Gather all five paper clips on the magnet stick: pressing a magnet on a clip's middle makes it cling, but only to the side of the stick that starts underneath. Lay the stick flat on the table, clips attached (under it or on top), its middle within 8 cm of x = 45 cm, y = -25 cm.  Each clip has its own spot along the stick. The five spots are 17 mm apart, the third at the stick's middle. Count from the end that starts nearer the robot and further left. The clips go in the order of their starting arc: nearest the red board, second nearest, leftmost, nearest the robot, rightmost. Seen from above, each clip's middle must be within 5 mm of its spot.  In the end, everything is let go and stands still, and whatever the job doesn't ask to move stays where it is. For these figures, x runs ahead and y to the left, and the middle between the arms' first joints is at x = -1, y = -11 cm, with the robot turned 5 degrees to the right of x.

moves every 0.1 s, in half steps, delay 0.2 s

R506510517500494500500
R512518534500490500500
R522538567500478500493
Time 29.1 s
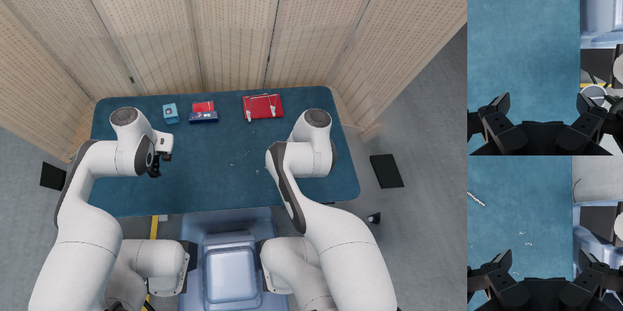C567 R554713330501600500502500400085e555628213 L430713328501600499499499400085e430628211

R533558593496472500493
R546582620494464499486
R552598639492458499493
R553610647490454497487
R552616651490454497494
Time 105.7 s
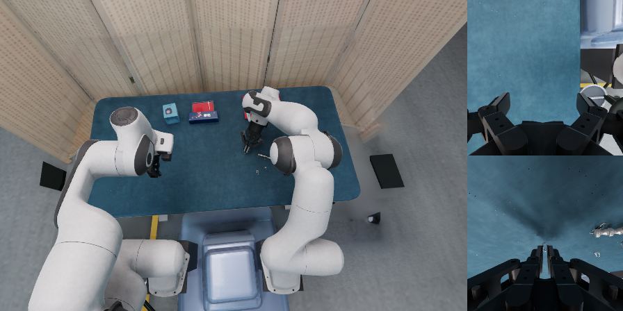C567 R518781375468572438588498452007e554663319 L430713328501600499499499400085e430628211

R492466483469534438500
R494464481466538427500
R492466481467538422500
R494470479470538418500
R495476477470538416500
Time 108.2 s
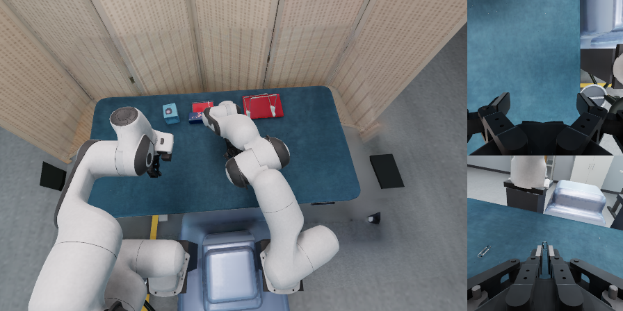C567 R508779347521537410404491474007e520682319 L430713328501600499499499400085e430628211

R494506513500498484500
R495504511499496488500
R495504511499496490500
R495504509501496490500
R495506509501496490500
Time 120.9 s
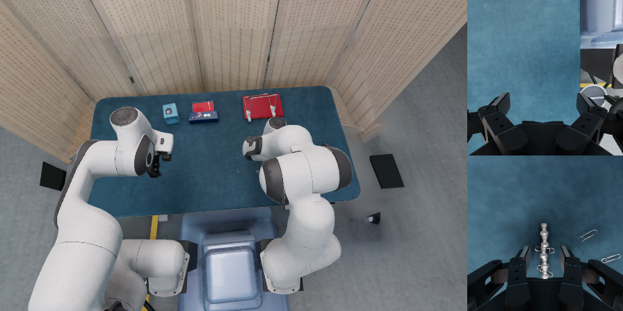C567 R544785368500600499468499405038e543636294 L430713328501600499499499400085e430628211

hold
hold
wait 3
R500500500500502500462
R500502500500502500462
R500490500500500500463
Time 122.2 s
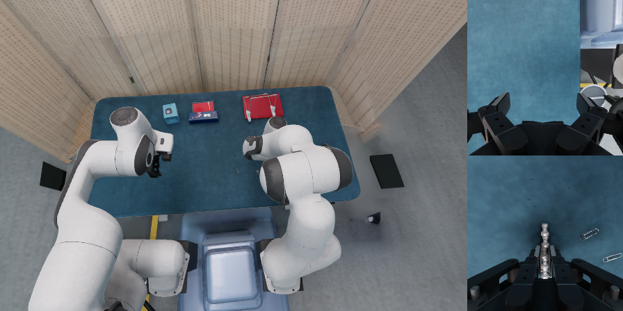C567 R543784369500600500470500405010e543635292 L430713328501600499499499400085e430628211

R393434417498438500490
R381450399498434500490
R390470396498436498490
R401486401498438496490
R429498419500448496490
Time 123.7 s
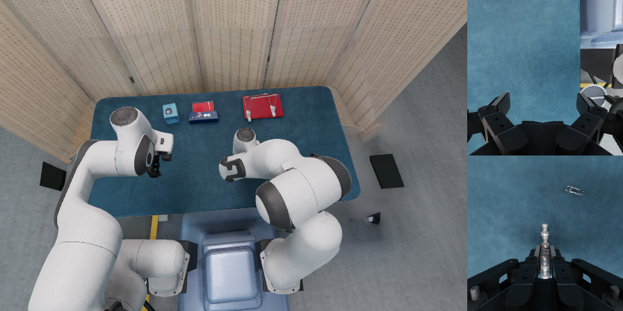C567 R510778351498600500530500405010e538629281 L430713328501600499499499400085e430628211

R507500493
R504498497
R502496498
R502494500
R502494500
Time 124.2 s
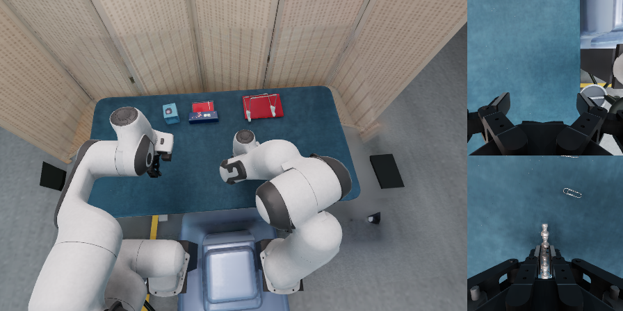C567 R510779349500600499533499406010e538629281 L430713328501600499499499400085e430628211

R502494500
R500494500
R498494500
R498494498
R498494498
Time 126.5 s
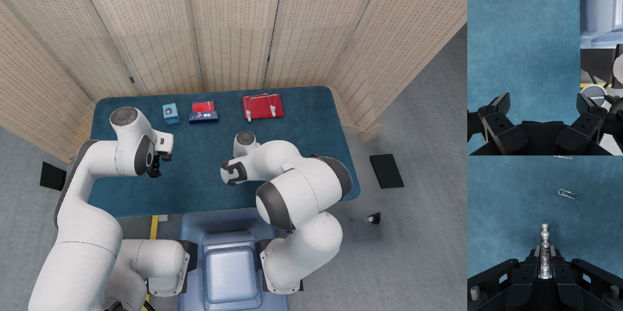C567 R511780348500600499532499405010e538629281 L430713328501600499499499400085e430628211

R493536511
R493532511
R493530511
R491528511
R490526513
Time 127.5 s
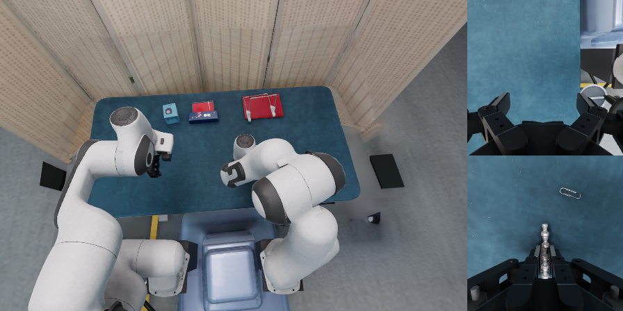C567 R511785348501600500532500405010e536631285 L430713328501600499499499400085e430628211

R500506504
R502504502
R502506500
R502504500
R502504500
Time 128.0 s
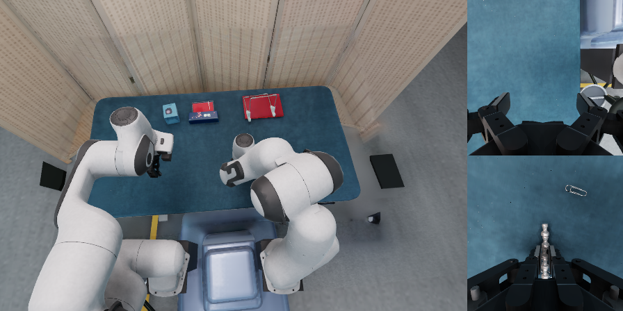C567 R510785349500600500532500405010e536632285 L430713328501600499499499400085e430628211

R502494500
R502484500
R514462498498508500490
R527442493498518502490
R562434487498530502490
R593426479500538504490
R602440472500536504490
R598458459500532504490
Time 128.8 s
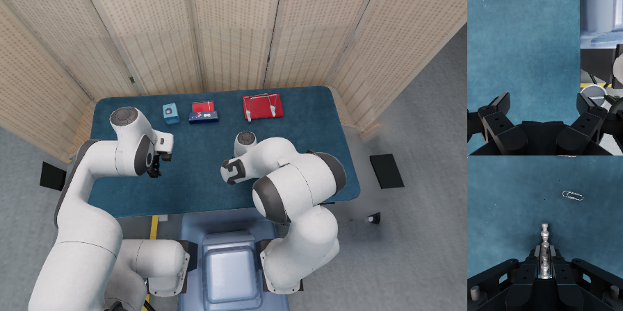C567 R515782351500600500522500402010e538631284 L430713328501600499499499400085e430628211

R568476458498524504490
R541490461500516504490
R520488470500508502490
R509486477
R506482481
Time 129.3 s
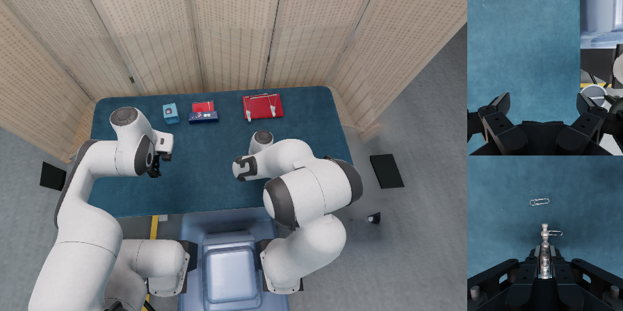C567 R528781349499600499507499400010e543628281 L430713328501600499499499400085e430628211

R506482483
R504482482
R504482482
R504480484
R504480486
R501482490
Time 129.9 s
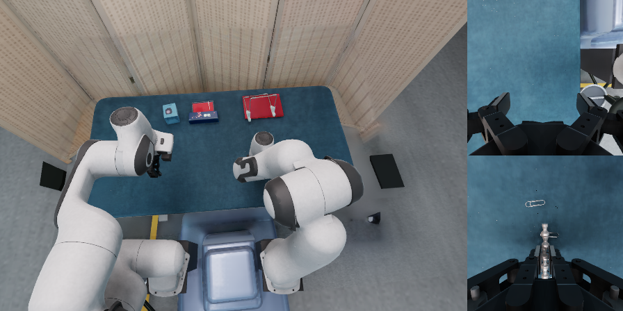C567 R528780347499600499507499400010e544628280 L430713328501600499499499400085e430628211

R499488494
R498496498
hold
R498506502
R500506502
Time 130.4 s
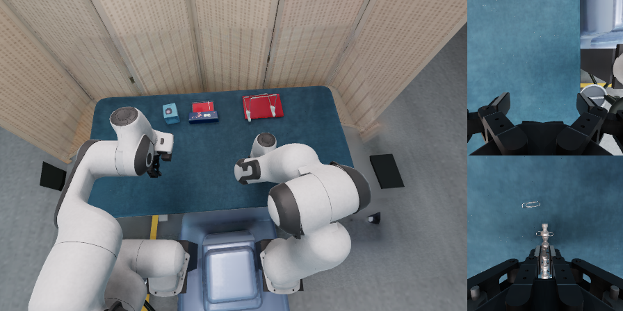C567 R528777346498600500506500400010e545626277 L430713328501600499499499400085e430628211

R500506504
R502506504
R502506504
R500506504
R500506504
R500506504
R500506504
R499506506
R499504506
R499502506
R499502506
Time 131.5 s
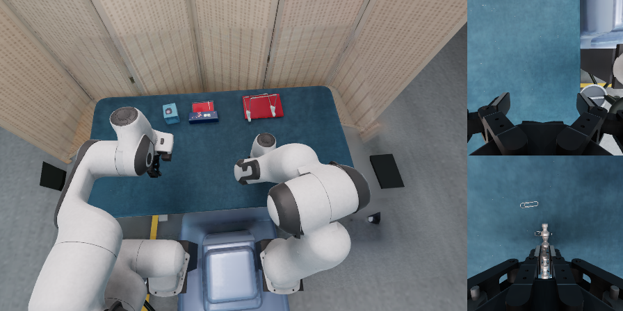C567 R529778346498600499506499400010e545626277 L430713328501600499499499400085e430628211

hold
hold
hold
hold
hold
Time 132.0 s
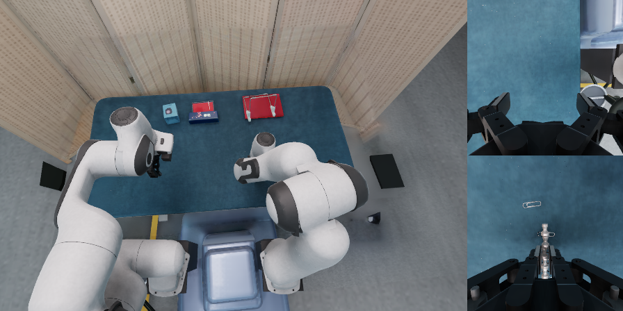C567 R528779347498600499506499400010e544627278 L430713328501600499499499400085e430628211

R500510498
R500518498
R500524498
R498526500
R498526502
R496526503
R495522505
R495520505
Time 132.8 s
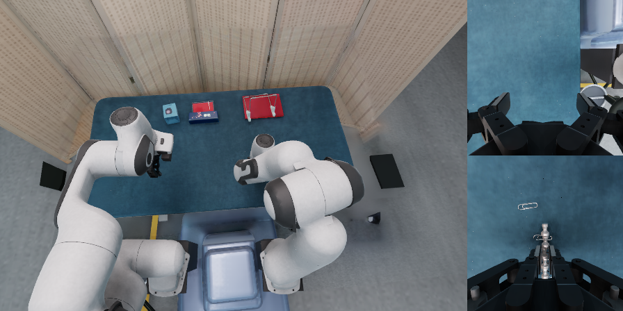C567 R529782345499600498506498400010e543628281 L430713328501600499499499400085e430628211

R497516508
R499514508
R499510508
R499506506
R501504506
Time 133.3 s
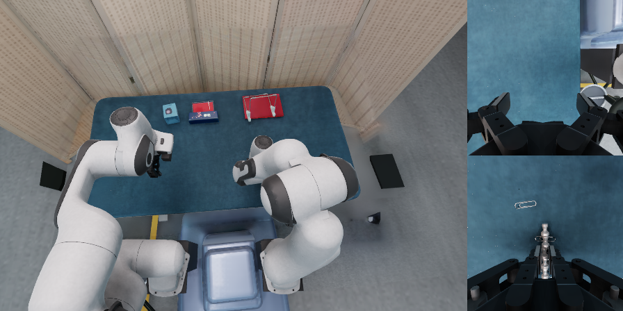C567 R528785345500600498506498400010e542630283 L430713328501600499499499400085e430628211

R501504506
R502506504
R502506502
R502504500
R502504498
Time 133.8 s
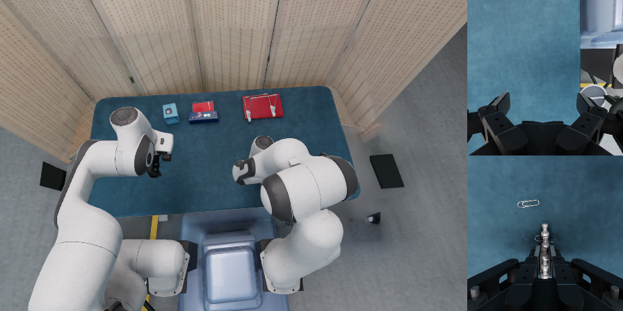C567 R528785346498600499506500400010e542630284 L430713328501600499499499400085e430628211

R502504498
R502504498
R502504498
R502504498
R502494498
R502484496
R504468498500496500490
R508454501500492500490
R523442511500486500490
R536434518500482500490
R544442519500482500490
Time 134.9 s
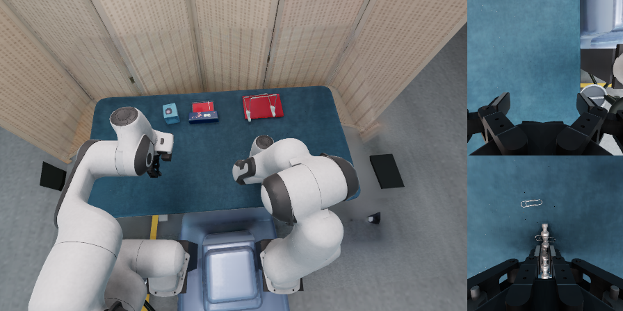C567 R528784347498600500509500400010e543629283 L430713328501600499499499400085e430628211

R546456518500484500490
R535472508498488498490
R522484501498492498490
R511486495496494498490
R505486495496496498490
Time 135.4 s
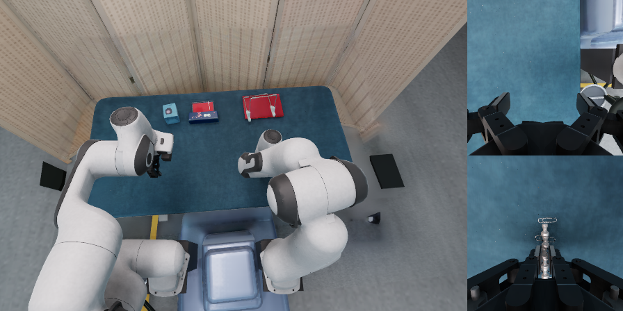C567 R535780352497600501516501401010e546628282 L430713328501600499499499400085e430628211

R505486495
R505486495
R505486495
R504486497
R504486497
R504486498
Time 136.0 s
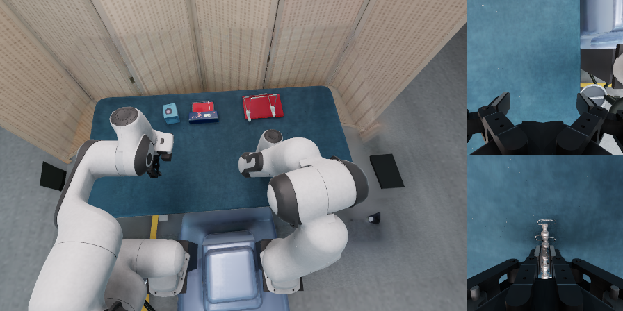C567 R535780351497600500518500402010e546628281 L430713328501600499499499400085e430628211

R500486496
R497488496
R495490495
R495494493
R497500494
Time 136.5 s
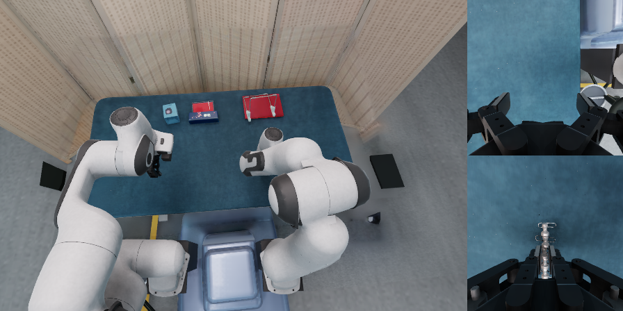C567 R536778352498600499519499402010e546628281 L430713328501600499499499400085e430628211

R499502492
R503504492
R503504494
R502502496
hold
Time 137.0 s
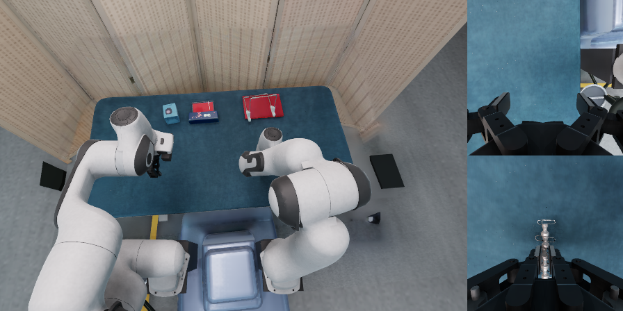C567 R535778351498600499518499402010e546627280 L430713328501600499499499400085e430628211

hold
hold
hold
hold
hold
hold
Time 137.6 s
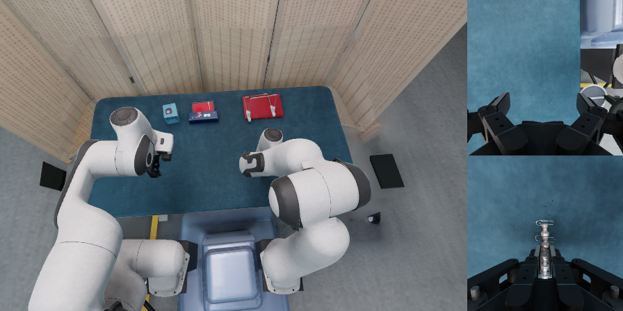C567 R535778351498600499518499402010e546627280 L430713328501600499499499400085e430628211

hold
R500512500
R500522500
R500526500
R498532500
R498536502
R498540504
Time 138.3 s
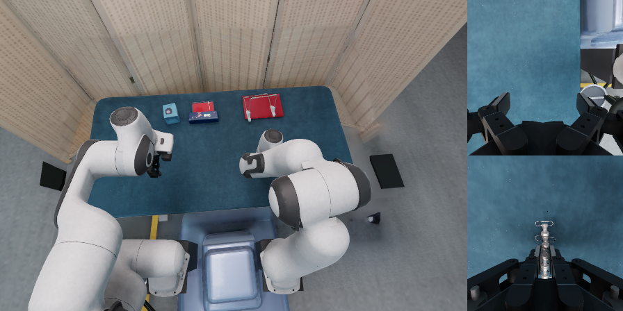C567 R536779350498600500518500402010e546627280 L430713328501600499499499400085e430628211

R497542506
R497542508
R497538508
R497536510
R497530510
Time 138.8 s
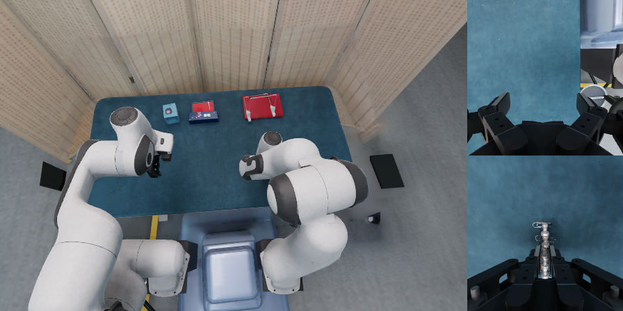C567 R536782350499600500518501402010e546628282 L430713328501600499499499400085e430628211

R497526512
R497524512
R497524512
R497524512
R497522512
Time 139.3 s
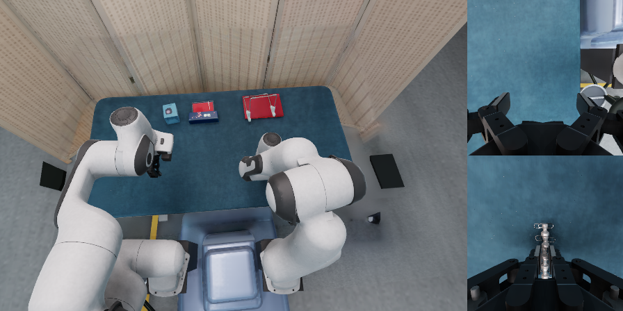C567 R536783349499600500518500402010e545629283 L430713328501600499499499400085e430628211

R498518514
R501510512
R499504508
R502506500
R500504498
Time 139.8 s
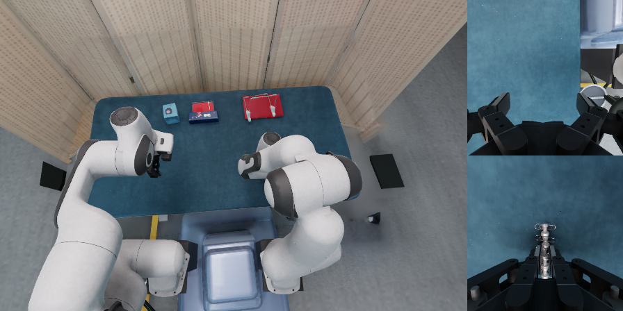C567 R535785351498600500518500402010e545630286 L430713328501600499499499400085e430628211

R500504498
R500504498
R500494498
R500484498
R489472507
R476460513500498498490
R452458530
R428460542500500496490
R427472540
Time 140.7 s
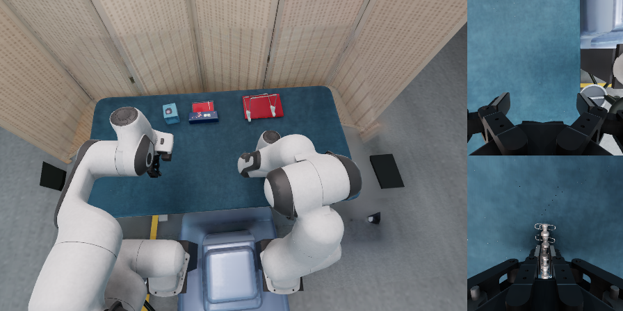C567 R533784354497600500519501402010e544631286 L430713328501600499499499400085e430628211

R435486536499500494490
R459504525499500494490
R476516515499502494490
R491520507499502494490
R498518504499502494490
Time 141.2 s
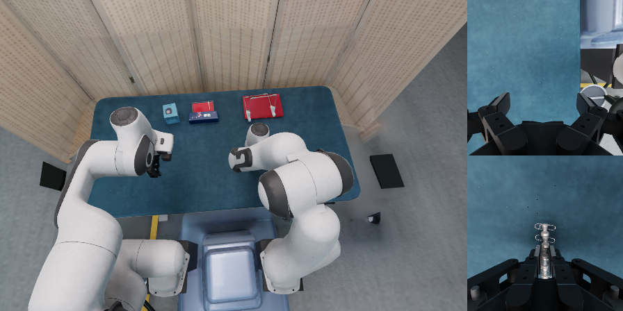C567 R522782360497600500519501402010e541632287 L430713328501600499499499400085e430628211

R498512504
R497508506
R498502504
hold
hold
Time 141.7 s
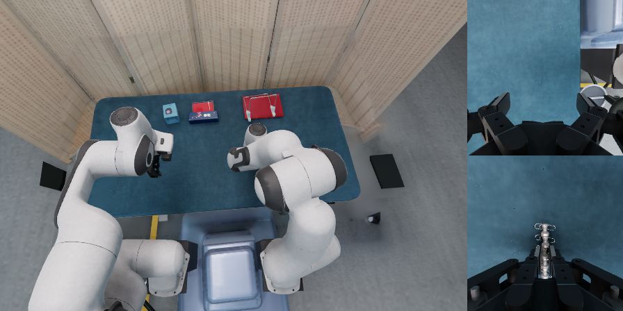C567 R522785360498600499519499402010e539634290 L430713328501600499499499400085e430628211

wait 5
R498502502502502496528
R498502502502502496528
R498502502502502496528
R498500502502502496519
R498496502502502496506
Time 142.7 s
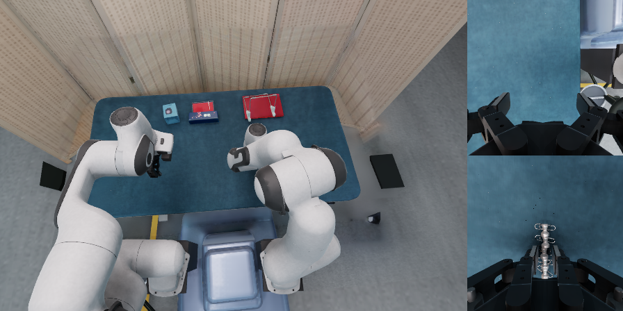C567 R522786360498600499519500402032e539634291 L430713328501600499499499400085e430628211

R498492502
R498490502
R502492500
R504492498
R506492499
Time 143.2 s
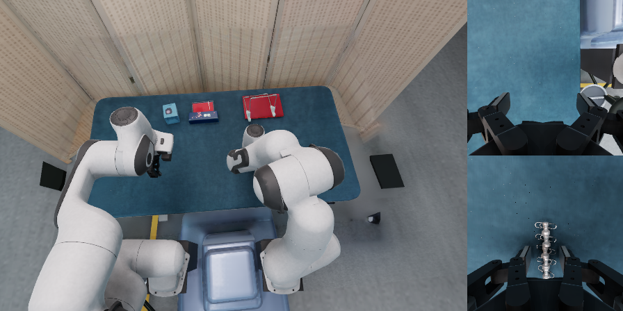C567 R521786361499600500518500402038e538635291 L430713328501600499499499400085e430628211

R506494499
R502494496
R500484496500498500508
R498474496500498500508
R498452496498500500518
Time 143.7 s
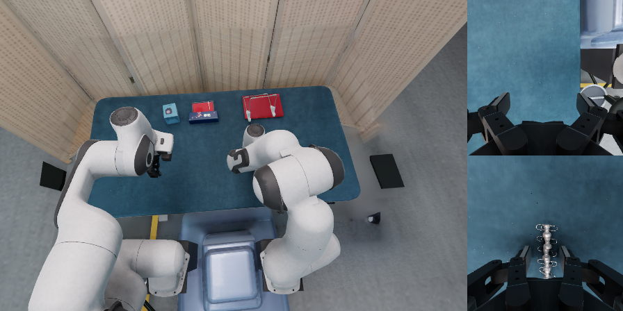C567 R522786361500600500518500402038e538634290 L430713328501600499499499400085e430628211

R501436492498500500511
R501414490498500500514
R501398488498500502505
R502402484
R502412482
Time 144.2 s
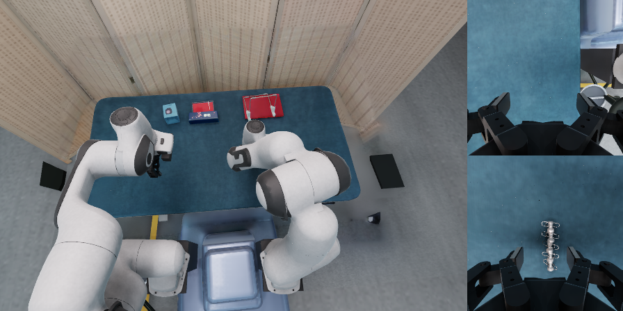C567 R521776363501600501519501402060e541631285 L430713328501600499499499400085e430628211

R504440480
R505462478
R505486478
R505498478
R505502478
